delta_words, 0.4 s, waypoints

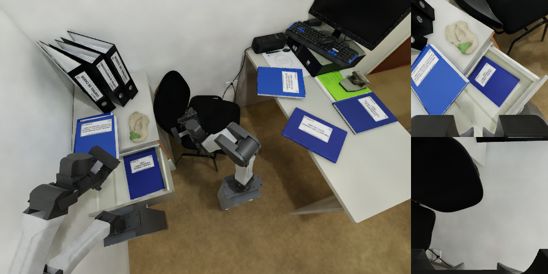R -72 804 521, -41 28 87, -14 -96 24, 46. L -401 680 157, -1 82 58, 78 36 -50, 12. Camera 906, 0 91 42, 100 0 0

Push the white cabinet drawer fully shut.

R right 53 up 7 away 48 tipaway 4 cw 11 tipleft 2 close 1 L right 34 down 42 near 14 tipnear 8 cw 9 tipleft 6 close 4
